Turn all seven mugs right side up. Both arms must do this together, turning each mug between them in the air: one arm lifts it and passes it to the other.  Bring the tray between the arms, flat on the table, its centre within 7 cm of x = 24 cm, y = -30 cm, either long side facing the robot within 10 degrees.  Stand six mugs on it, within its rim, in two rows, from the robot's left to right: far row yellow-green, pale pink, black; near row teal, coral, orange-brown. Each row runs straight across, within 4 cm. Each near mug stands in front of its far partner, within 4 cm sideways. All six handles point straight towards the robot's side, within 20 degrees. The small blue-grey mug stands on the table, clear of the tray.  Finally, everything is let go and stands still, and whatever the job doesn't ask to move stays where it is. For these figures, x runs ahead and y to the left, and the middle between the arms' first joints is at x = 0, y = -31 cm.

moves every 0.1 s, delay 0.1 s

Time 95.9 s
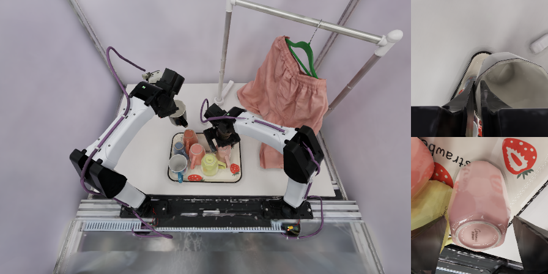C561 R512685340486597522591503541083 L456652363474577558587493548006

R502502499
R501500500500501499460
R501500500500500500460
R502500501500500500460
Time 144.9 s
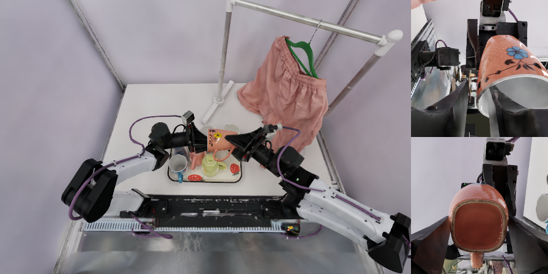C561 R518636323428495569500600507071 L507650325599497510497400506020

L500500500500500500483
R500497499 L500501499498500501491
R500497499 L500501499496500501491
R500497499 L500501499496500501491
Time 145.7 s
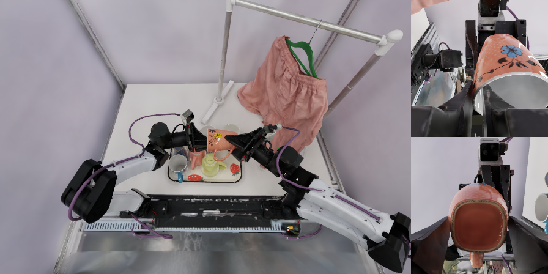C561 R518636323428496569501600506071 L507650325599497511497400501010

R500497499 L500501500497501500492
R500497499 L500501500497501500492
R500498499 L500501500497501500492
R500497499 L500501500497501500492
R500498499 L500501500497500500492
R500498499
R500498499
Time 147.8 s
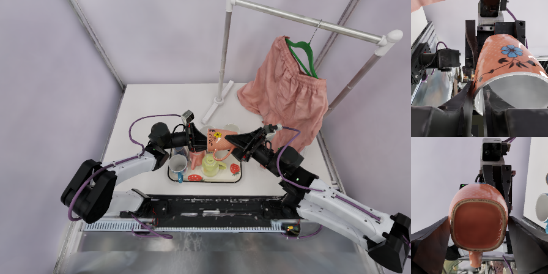C561 R518635323428494569500600508076 L507650325599497511496400507008

R500505501496500500500 L500500499505500500494
R499506501495500501500 L500501499507501501494
R499506501495500501500 L500501499507501501494
R510506501495499501500 L500501499507500500494
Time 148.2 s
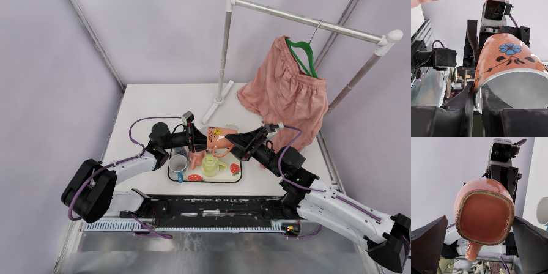C561 R518634323428492569501599512081 L507650325599498512496401511007

R520505501495500501500 L500501499506501500494
R534505500496499500500 L500500499505501500494
R543506498497499500500 L500500499503501500494
R541509497497498499500
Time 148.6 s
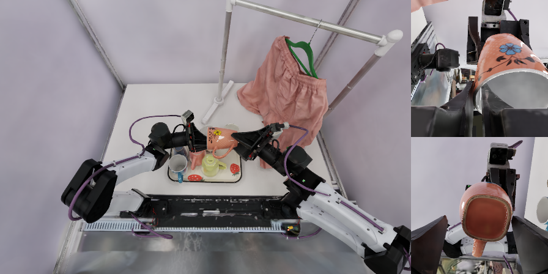C561 R525632323429492570499599510080 L507650325599497512496400505007

R520517495496495495500 L496502501499499503494
R497531492492490489500 L492500504498497505494
R478549496487486479500 L485494509499494508494
R476553499487486472500 L479487514500492510494
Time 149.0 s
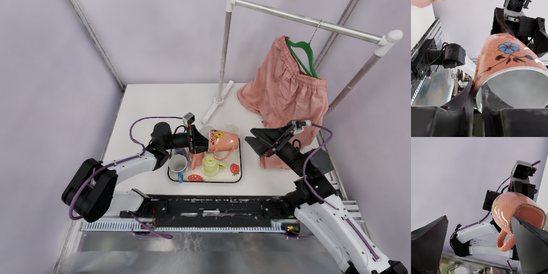C561 R535625322432481571495598521080 L507655325599504511503401510007

R477555501489487468500 L474482519500489512494
R478558500489487466500 L473481522500489514494
R479562497490488465500 L471486522498488517494
R481563495490488464500 L469491522496487520494
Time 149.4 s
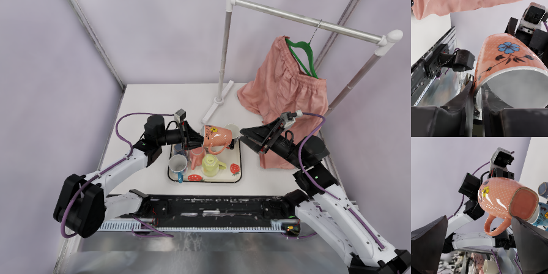C561 R529627324423495564513596523080 L500653330596518519516402514007

R483563494491488463500 L467495522495486521494
R486562496491489463500 L465495521495486522494
R488562496491490462500 L464495521495486523494
R490563495492491462500 L464495521495486523494
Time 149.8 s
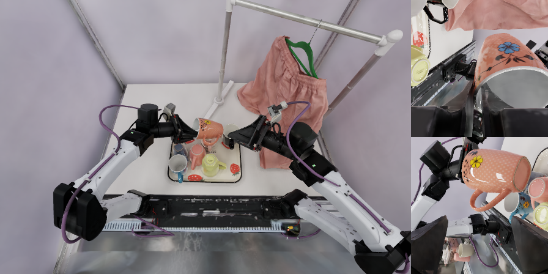C561 R521630324418513555534590529080 L490653337587540529534409523007

R493563493492491462500 L464497522494486523494
R496562492493491462500 L463499522494485523494
R498562491493492461500 L463498522494485523494
R499558490494491461500 L462495523495485523494
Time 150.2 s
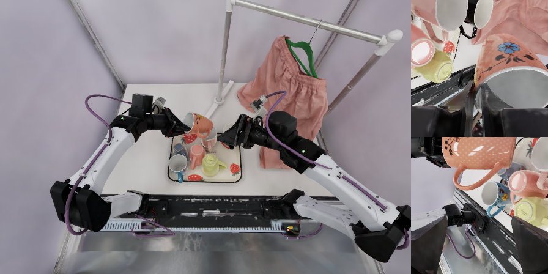C561 R514637326419533549553578534080 L481654344571561535551421535007

R501557489494491461500 L462493524496485523494
R503559490494491460500 L461493525496484524494
R506559489494492459500 L460493524496484524494
R507557487494491459500 L460493524496484524494
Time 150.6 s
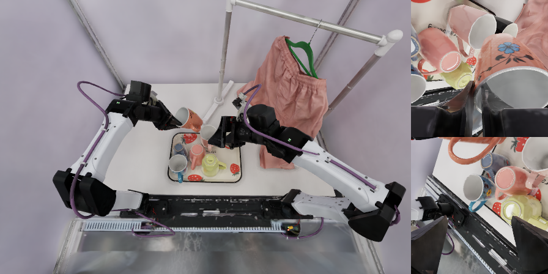C561 R506641326426550544566561542080 L471655350550579536563438547007

R509556486495491459500 L458493524496483524494
R512555486495491458500 L458492524497483524494
R514554486495491458500 L457492524497482524494
R516552487496491457500 L457491524497482524494
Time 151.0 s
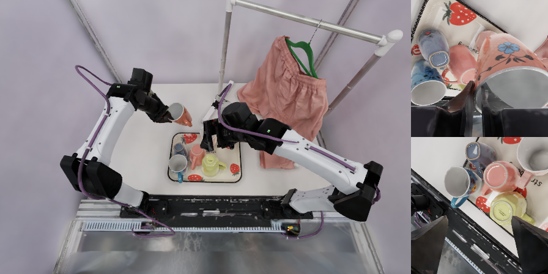C561 R499646326436565541575542551080 L461656357526590534569458558007

R518550487496491458500 L461491521498483521494
R521549486496491458500 L465491517499485518494
R526551486495493462500 L475490509501487512494
R530553486494495467500 L482488505503489507494
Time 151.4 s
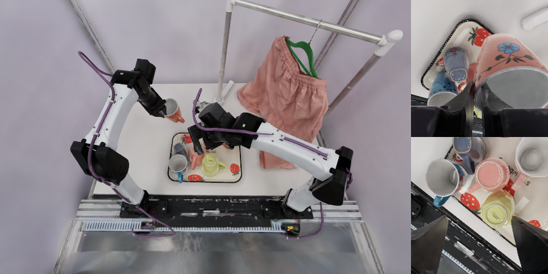C561 R493652327450577539578522558080 L453657363504595530571476566007

R533552485494497471500 L488487504505491503494
R533543486494498476500 L492487505506492501494
R532542485493498478500 L493486506506493500494
R532543484493498479500 L493486507506493500494
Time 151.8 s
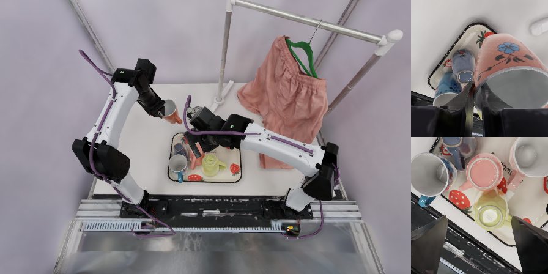C561 R492657327457581540579512560080 L450658362500596528571480568007

R532546484492498480500 L494486506506494500494
R532548484492498480500 L496489505505495500494
R530546485492498481500 L498493502504497500494
R529544485492499482500 L500495500
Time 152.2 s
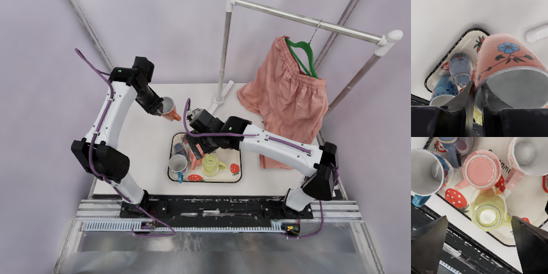C561 R493661327459582540579510561080 L449656364498595531567479571007

R529543485492499482500 L500495500
R530541485492499482500 L501497500
R530539485492499482500
R530537485492499482500 L501503502
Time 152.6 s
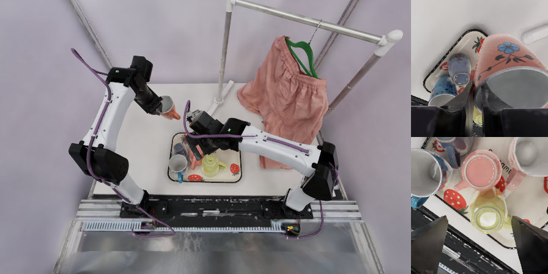C561 R493662327459582540579510561080 L449654364497594533566476572007

R530536484492499482500 L501504502
R531537484492499482500 L501504501
R531537484492499482500 L501504501
R529533485492499483500 L501504500
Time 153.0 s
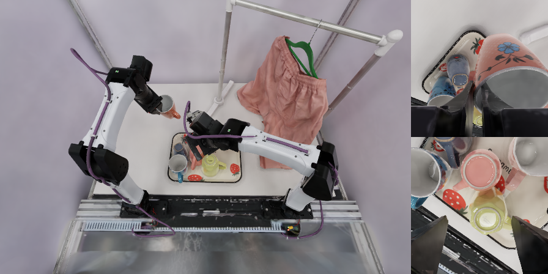C561 R493664327460583539579509561080 L449653364498594535566475571007

R524523487494499486500 L501504499
R519512489495499490500 L501504499
R515505492497499493500 L501503499
R511502494498500495500 L500502500
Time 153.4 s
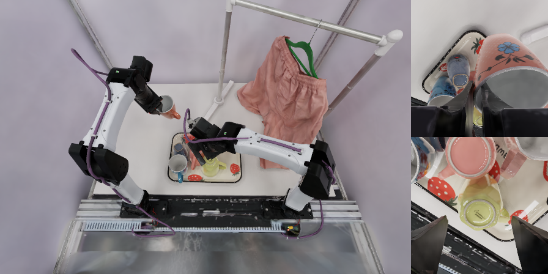C561 R497671324469588535579504561080 L449654364498594534566476571007

R507501496499500497500
R504499498
R501498500
R500498501
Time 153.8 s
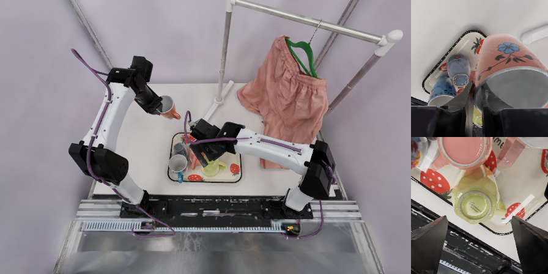C561 R500672323473590534579501561080 L449654364498594534566476571007

R499498501
R499498501
R499498501
R499498501
R498497501
R498497501
R498497501
R498497501
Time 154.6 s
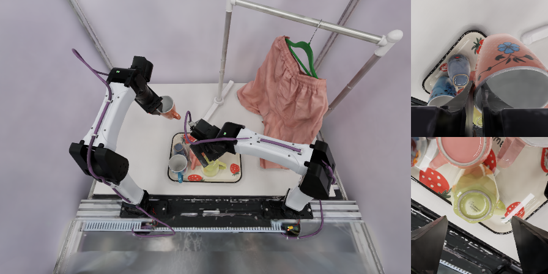C561 R500672323473590533579501561080 L449654364497594534566476571007

R498498501
R499498501
R496503500500506502500
R494509498500512501500
R495523498500512501500
R497534497499509500500
R499534499499506499500
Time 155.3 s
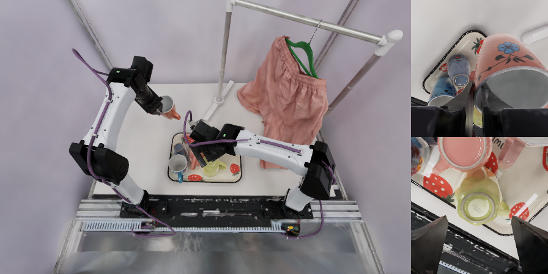C561 R499674322473589536583502556080 L449654364497594534566476571007

R497530502499504499500
R494525504
R495527502
R498527501
